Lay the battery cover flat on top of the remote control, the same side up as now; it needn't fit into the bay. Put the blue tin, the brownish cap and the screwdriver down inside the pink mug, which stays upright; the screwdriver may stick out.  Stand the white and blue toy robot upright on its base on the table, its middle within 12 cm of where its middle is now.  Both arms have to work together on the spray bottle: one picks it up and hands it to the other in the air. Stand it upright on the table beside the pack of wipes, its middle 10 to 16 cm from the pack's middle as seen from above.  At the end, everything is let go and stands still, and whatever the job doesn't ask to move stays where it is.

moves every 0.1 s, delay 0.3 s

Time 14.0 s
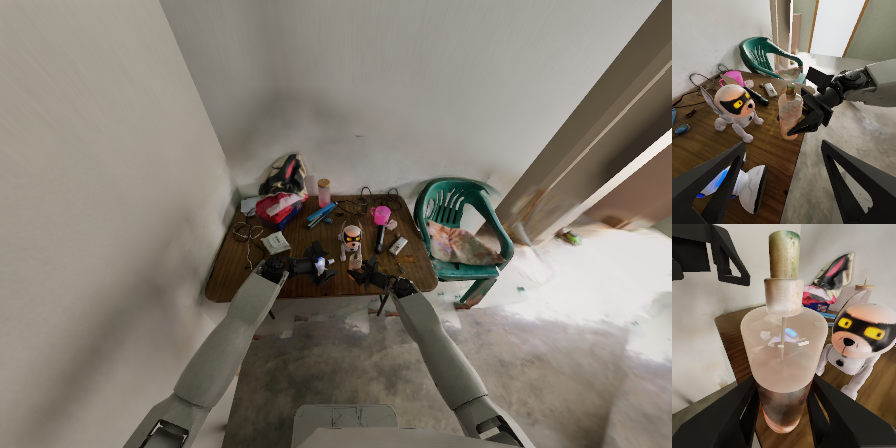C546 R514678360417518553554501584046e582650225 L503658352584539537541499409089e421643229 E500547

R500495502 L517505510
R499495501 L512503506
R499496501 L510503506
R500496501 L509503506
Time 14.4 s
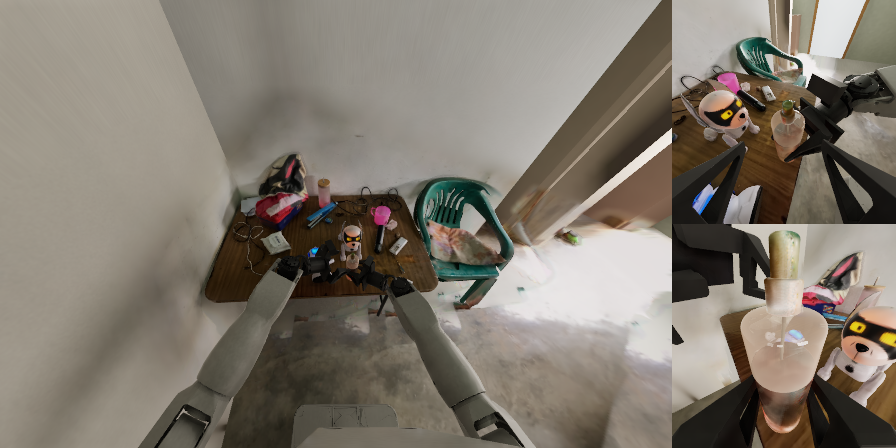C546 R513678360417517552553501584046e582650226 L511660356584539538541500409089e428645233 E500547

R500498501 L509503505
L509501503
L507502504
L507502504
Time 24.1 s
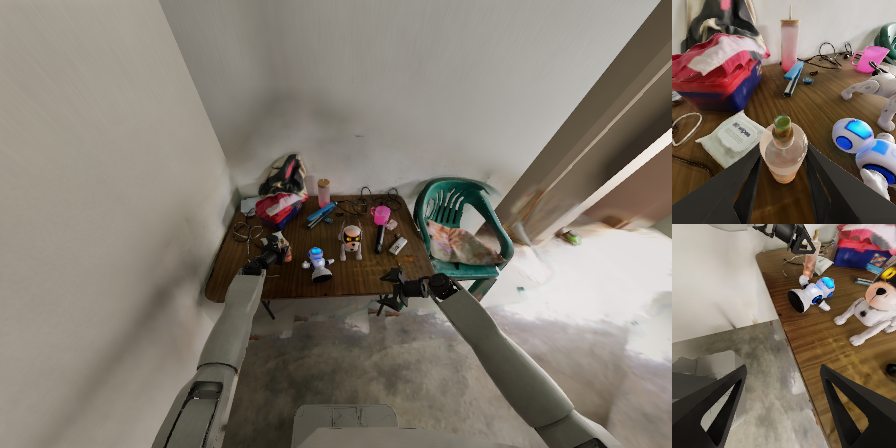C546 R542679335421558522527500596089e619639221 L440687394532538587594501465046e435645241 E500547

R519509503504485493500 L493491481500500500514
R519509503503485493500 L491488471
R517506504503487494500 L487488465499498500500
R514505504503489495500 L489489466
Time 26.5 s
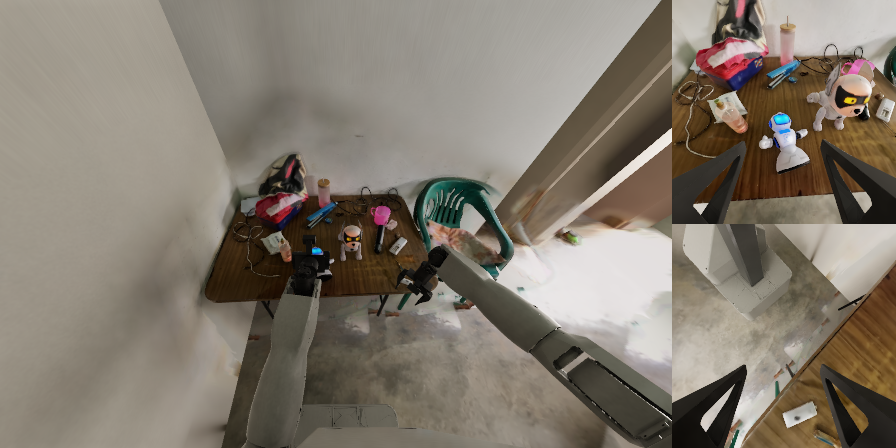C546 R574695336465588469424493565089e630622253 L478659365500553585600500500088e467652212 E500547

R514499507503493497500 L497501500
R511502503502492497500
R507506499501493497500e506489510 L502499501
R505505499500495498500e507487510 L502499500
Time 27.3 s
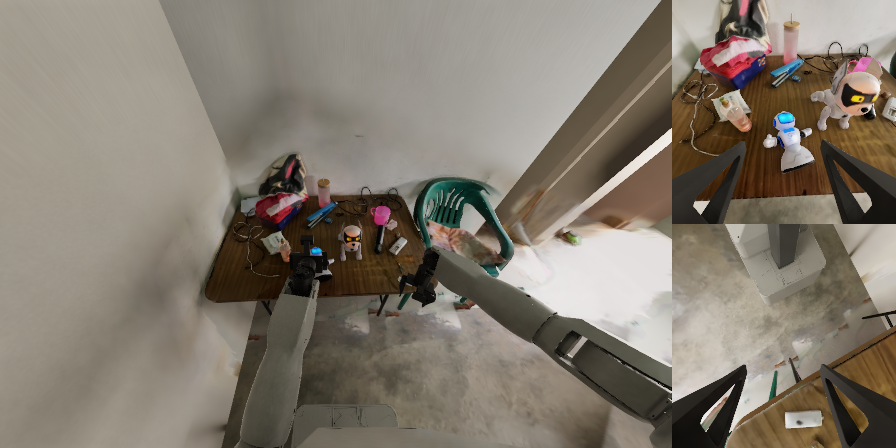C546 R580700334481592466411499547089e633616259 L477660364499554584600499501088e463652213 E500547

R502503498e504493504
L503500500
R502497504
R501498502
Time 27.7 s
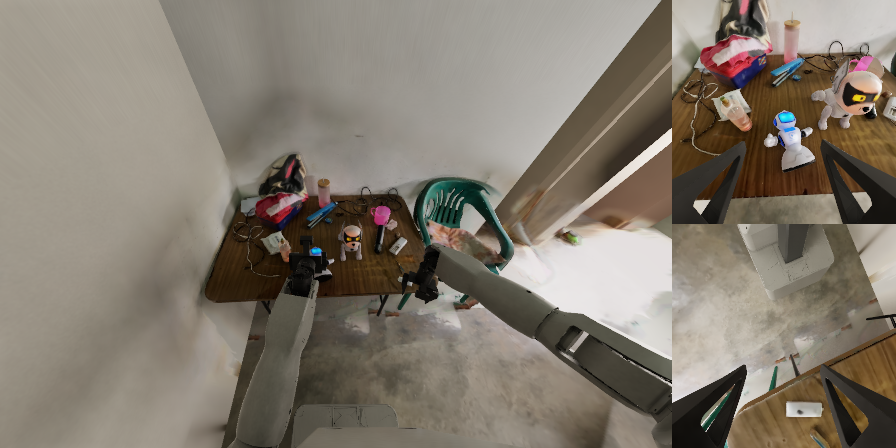C546 R582701334485593465409501541089e633614261 L476660364499554584600501501088e461652213 E500547

hold
hold
hold
hold
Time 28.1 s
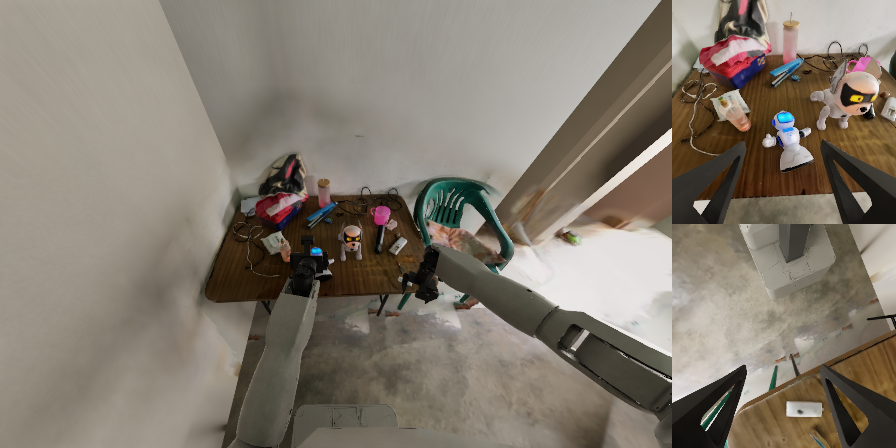C546 R582700336485593466409501541089e634613262 L477660364499554584600500501088e461652214 E500547

B506501500
B511501500
B516501500
B519501499
B520501500
B520501500
B520501500
B520501500
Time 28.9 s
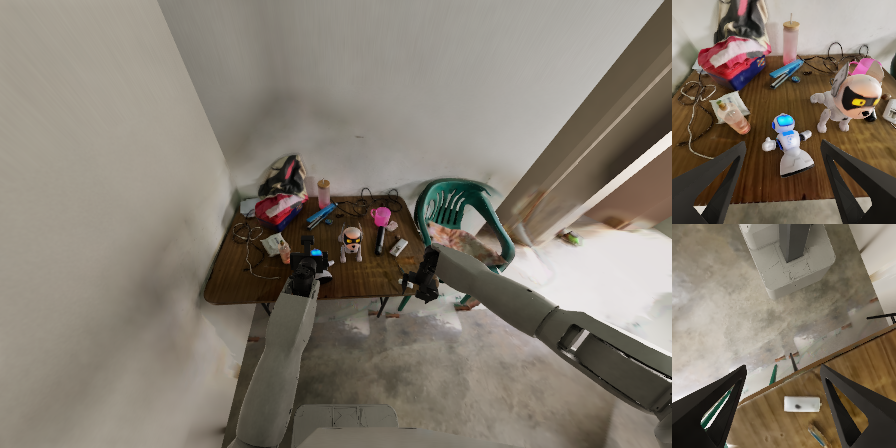C546 R580701337485593466409501541089e631615262 L474662366499554584600500501088e458654215 E500547

B519501500
B519501500
B519501500
B519501500
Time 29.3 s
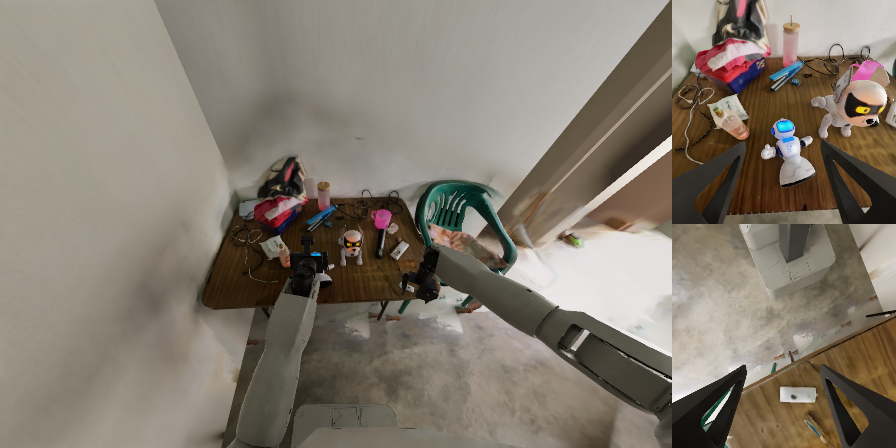C546 R585699337485593466409501542089e635613262 L479660367500554584600500500088e461652216 E500547

B520501500
B520501500
B520501500
B520501500
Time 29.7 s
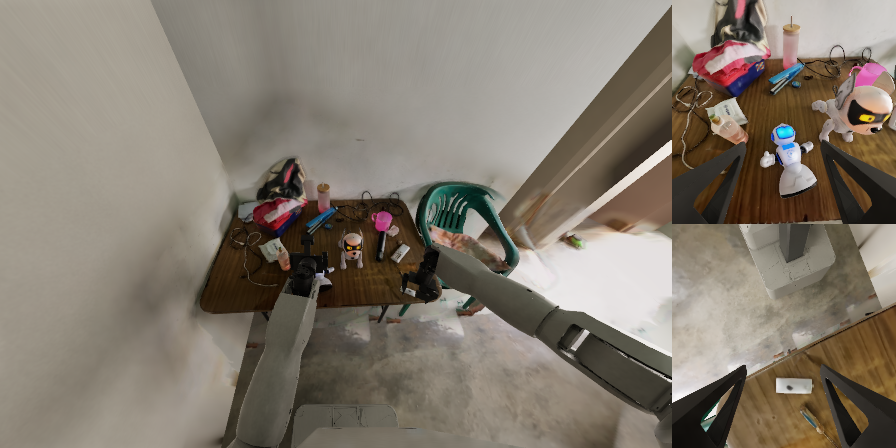C547 R584700338485593466409501541089e635614263 L479661367499554584600500500088e462653216 E500547

B520501500
B519501500
B519501500
B519501500
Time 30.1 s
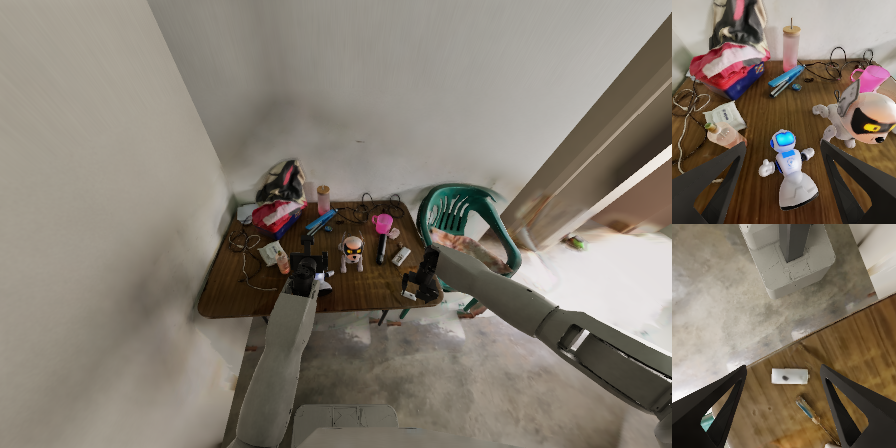C547 R586702335485593466409501541089e637615261 L480662364499554584600500501088e464654213 E500547

B519501500
B520501500
B515501500
B510501500
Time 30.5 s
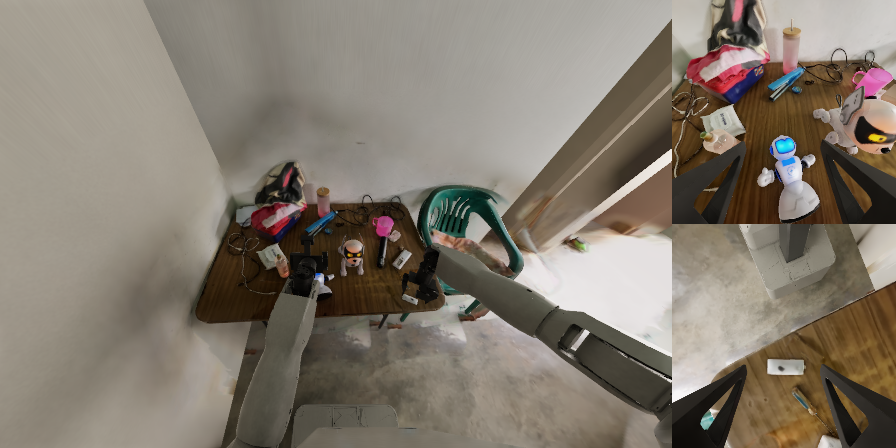C547 R582702335485593466409501541089e633616261 L476663364499554584600500501088e460655213 E500547

B506501500
hold
hold
hold
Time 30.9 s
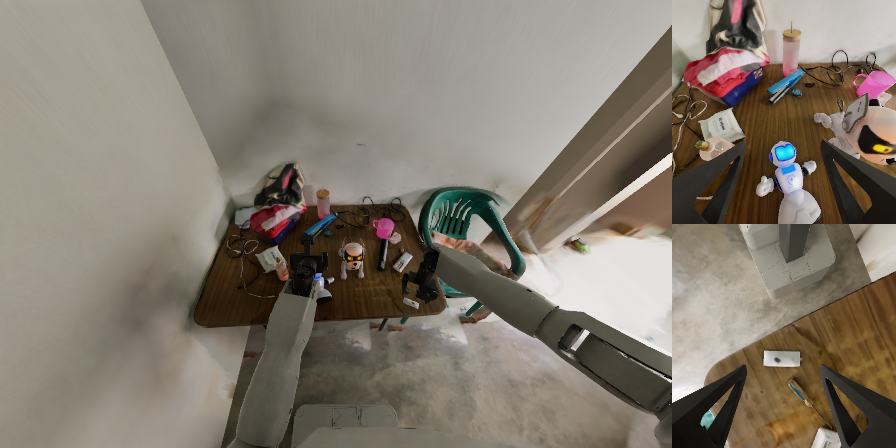C546 R587700334485593466409501541089e639614260 L482661363499553585600500501088e466653211 E500547

hold
R500503500
R500506500501501500500
R500507500
R500508500
R500509499e501496504
R499509499501500500500e502495504
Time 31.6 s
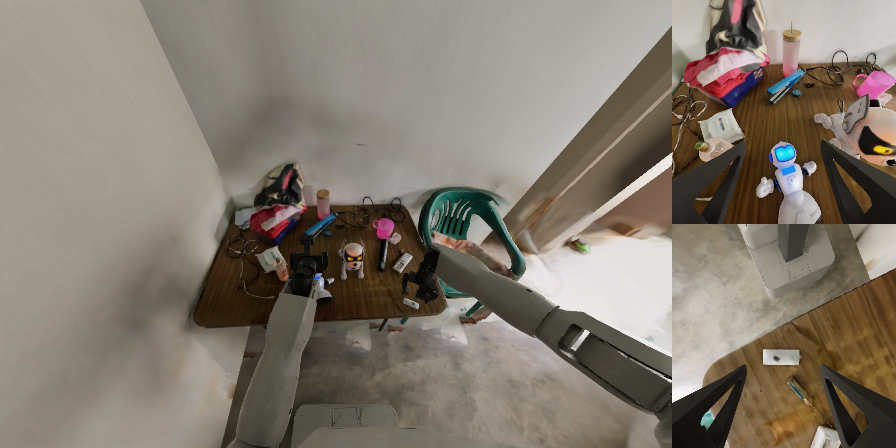C546 R587701335485593467409500541089e639614260 L482661362499553585600500501088e466653211 E500547

R500508499
R500504504
R499505503501500499500
R499507501
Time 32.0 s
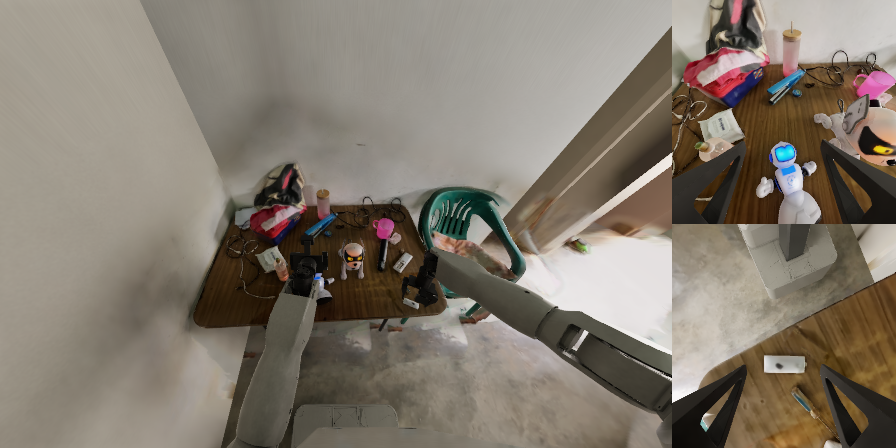C546 R588705333485593467409500542089e639613260 L482661362499553585600500501088e466653211 E500547

R496508500501501500500
R496507500
R498508499e501497503
R499509499501500500500e501497504
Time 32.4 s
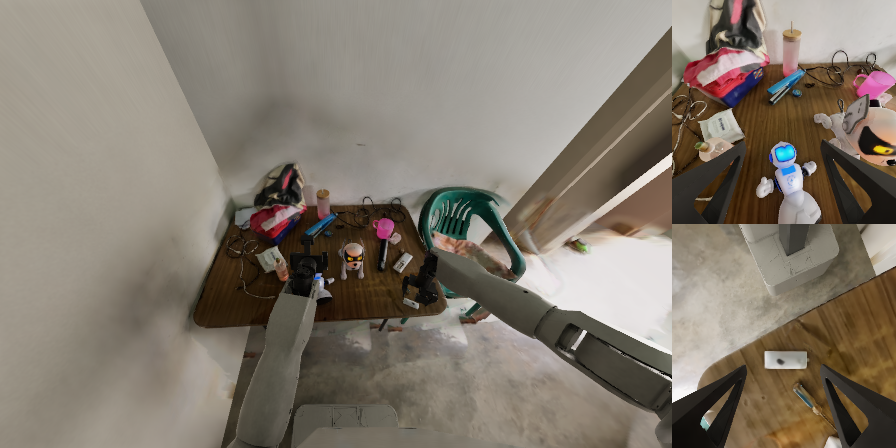C546 R589707334486594469409500542089e639613261 L482661362499553585600500501088e466653211 E500547

R500508499
R500505503
R499507502501500499500
R499506501
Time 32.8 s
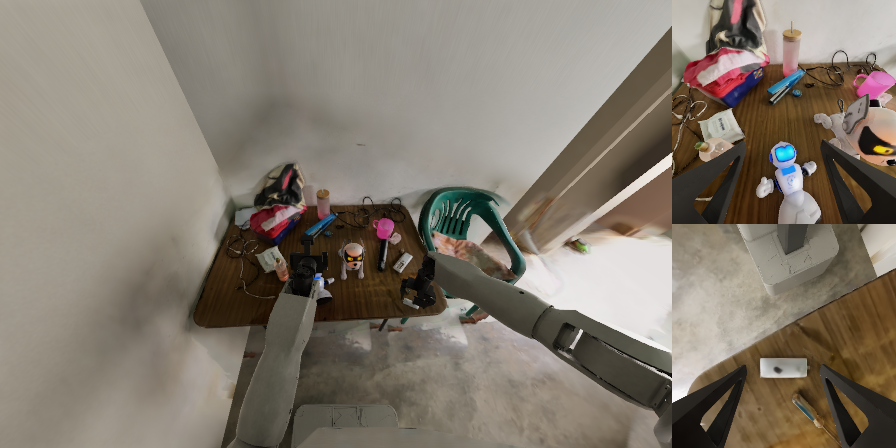C546 R588710333486594469410500543089e639613261 L482661362499553585600500501088e466653211 E500547

R496505500
R496505500
R498506499e501496504
R498505499e501495505
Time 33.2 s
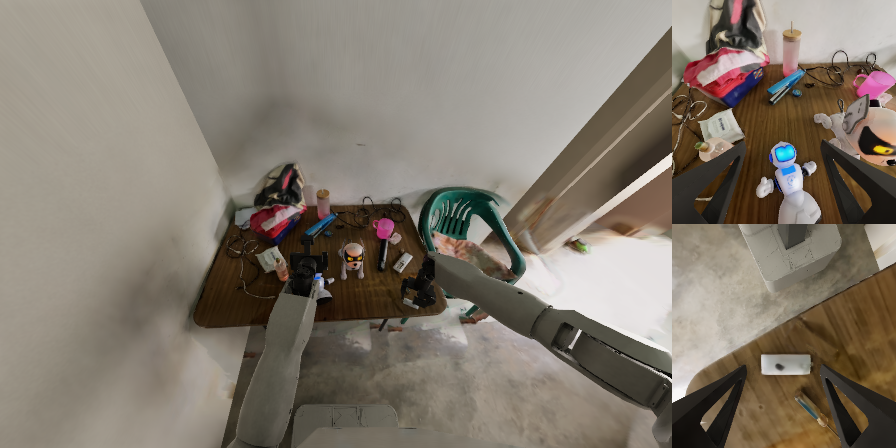C546 R589711334486595470410501543089e638613262 L482661362499553585600500501088e466653211 E500547

R500504501
R499503503
R499504501
R498504500
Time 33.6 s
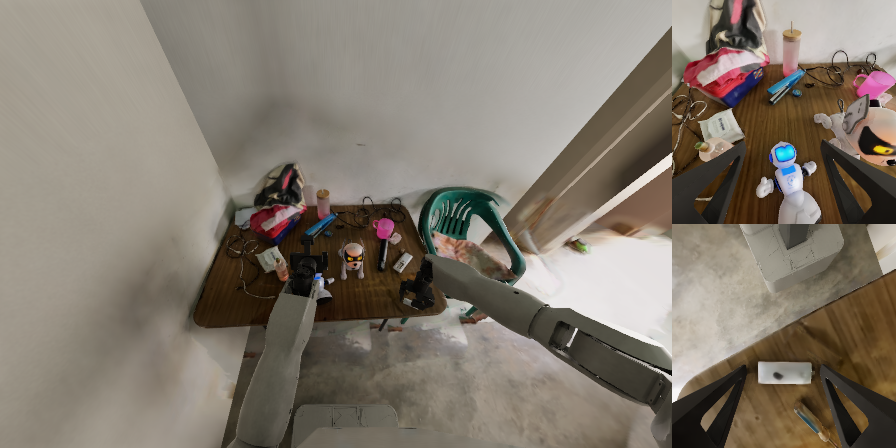C546 R588714333487595470409501542089e638613262 L482661362499553585600500501088e466653211 E500547

R500500500
R500500500
hold
R498501500
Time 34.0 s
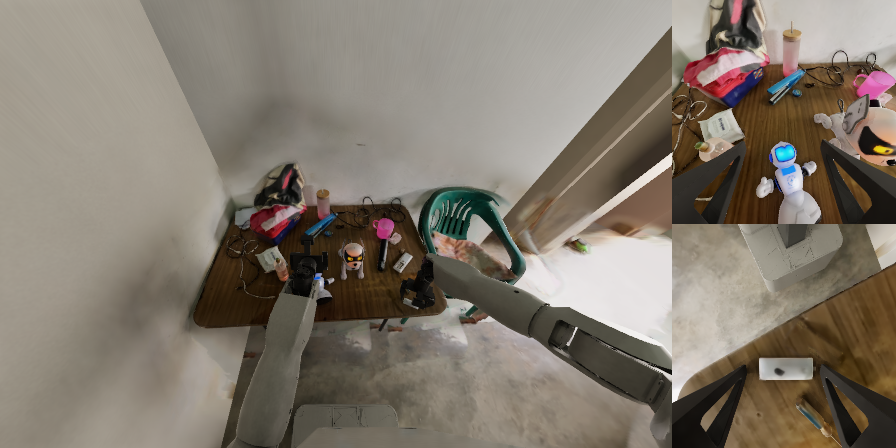C546 R589714334487595470410501543089e638613263 L482661362499553585600500501088e466653211 E500547

R497501500500500500467
R497501500500500500467
R498501500500500500479
R500501499500500500495
R500501499500500500495
R500501500500500500495
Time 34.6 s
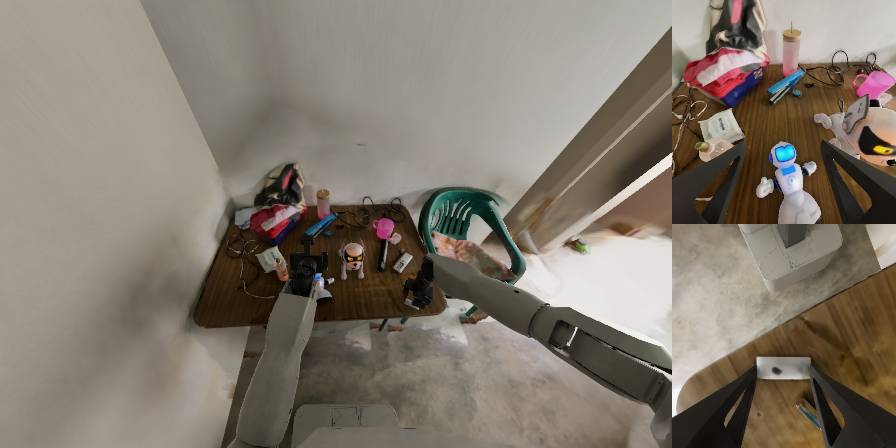C546 R589714334487595470410501543063e638613263 L482661362499553585600500501088e466653211 E500547

R500489503500501500505
R500477505500502500500
R501478505500509500500
R504484506501516499500
R507493502500520499500
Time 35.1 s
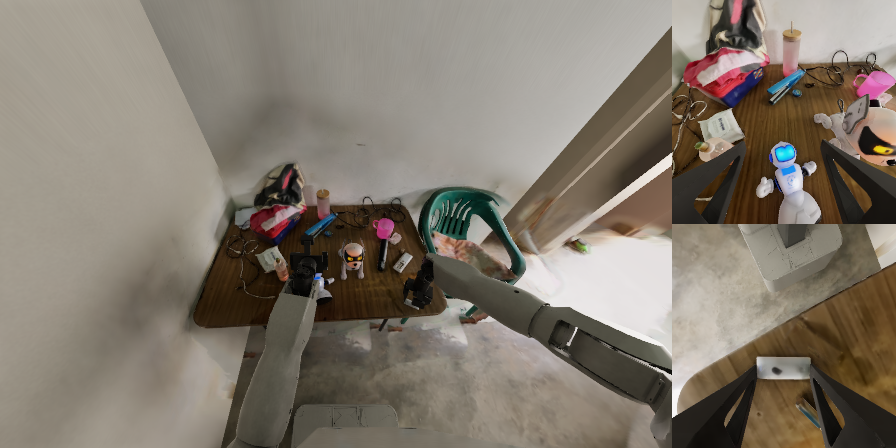C546 R588712333487594469410502544063e639612262 L482661362499553585600500501088e466653211 E500547

R507498499500519499500
R505502496499519500500
R502501496499519500500
R502500497500519500500
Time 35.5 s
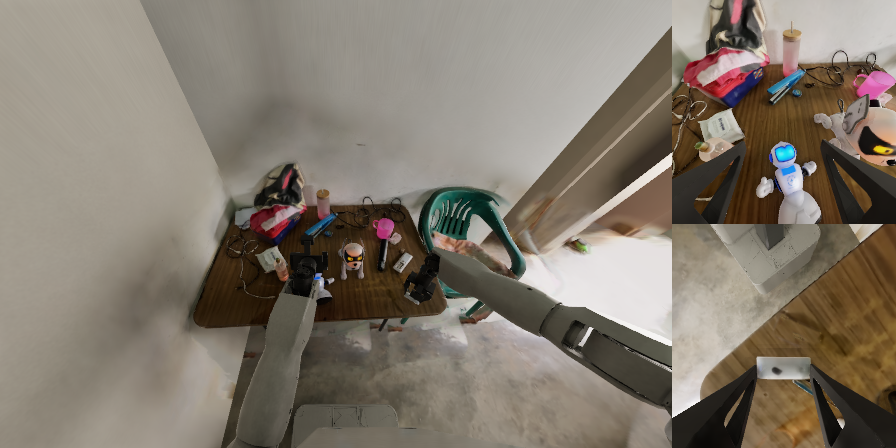C546 R589706337480595476424501565063e642610260 L482661362499553585600500501088e466653211 E500547

R503499498500519500500
R504499497500519500500
R505500497499519500500
R503500497499519500500
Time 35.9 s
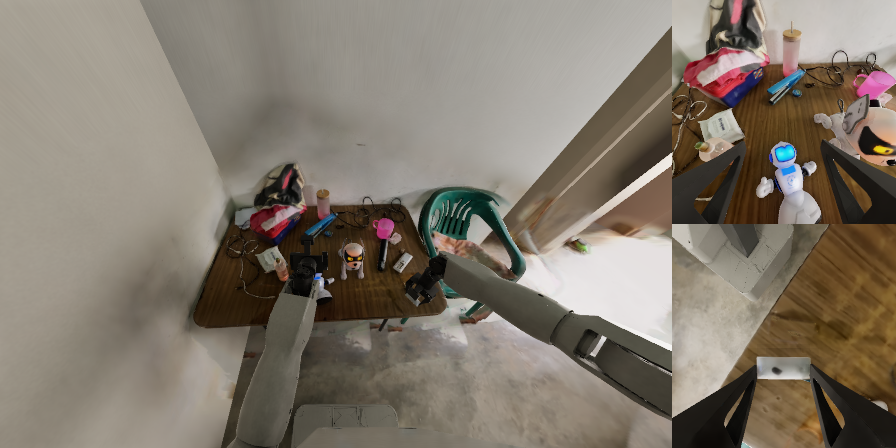C546 R589706336474595482444500583063e645611256 L482661362499553585600500501088e466653211 E500547

R503500498500519500500
R502500497500519500500
R504500496499519500500
R504500496499519500500
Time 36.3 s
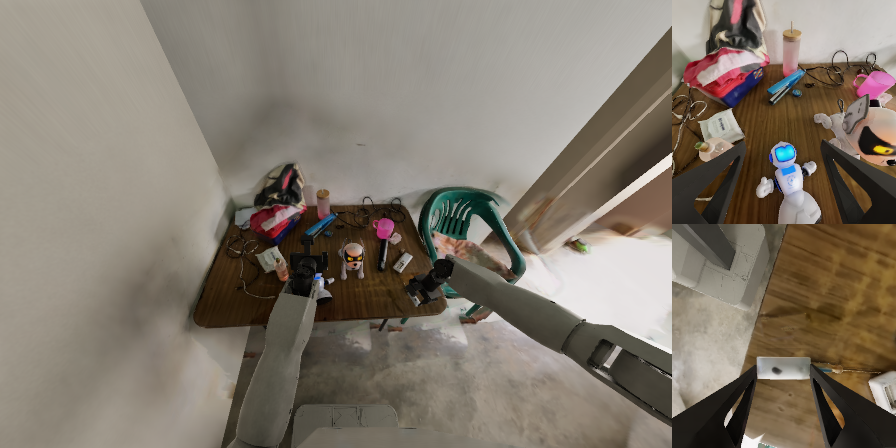C546 R590706337470595492472499596063e648611251 L482661362499553585600500501088e466653211 E500547

R503500497499519500500
R503500496499519500500
R502501496499519500500
R502501495499519500500
